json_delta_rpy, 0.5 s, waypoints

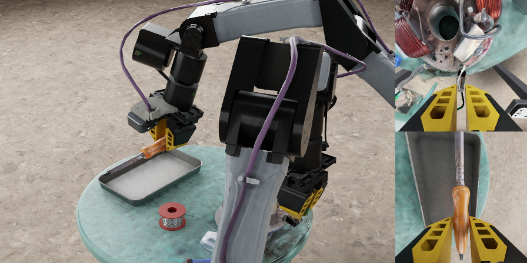R 467 -64 56, 20 21 -96, 98 0 20, 22. L 154 -58 51, -5 3 -100, 0 -100 -3, 9. Camera -286 662 642, 60 -65 -48, -74 -68 0

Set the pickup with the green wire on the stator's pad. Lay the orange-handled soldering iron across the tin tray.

{"right": {"position": {"x": 14.3, "y": 7.7, "z": -4.9}, "rotation": {"roll": -0.6, "pitch": -2.9, "yaw": -0.6}, "grip": 0.12}, "left": {"position": {"x": 9.8, "y": 16.6, "z": 24.6}, "rotation": {"roll": -2.1, "pitch": 0.0, "yaw": -1.4}, "grip": 0.00}}
